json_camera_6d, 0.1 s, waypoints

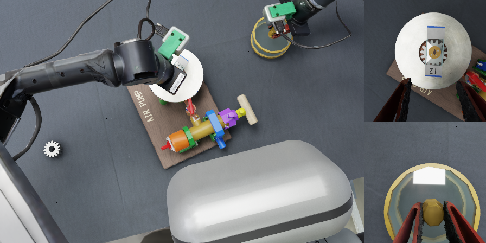R 238 -231 1013, -45 30 84, -27 -94 20, 18. L -38 -105 873, 16 -7 98, 83 56 -9, 43. Camera 1037, 0 -17 -98
{"right": {"position": [0.238, -0.231, 1.013], "rotation": [-0.852, 0.137, -0.505, -0.269, -0.943, 0.198], "gripper": 0.018}, "left": {"position": [-0.038, -0.105, 0.873], "rotation": [0.542, -0.828, -0.145, 0.825, 0.557, -0.095], "gripper": 0.043}}

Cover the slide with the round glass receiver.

{"right": {"position": [0.241, -0.248, 0.959], "rotation": [-0.848, 0.131, -0.514, -0.257, -0.949, 0.182], "gripper": 0.000}, "left": {"position": [-0.038, -0.107, 0.871], "rotation": [0.541, -0.828, -0.147, 0.825, 0.556, -0.096], "gripper": 0.044}}
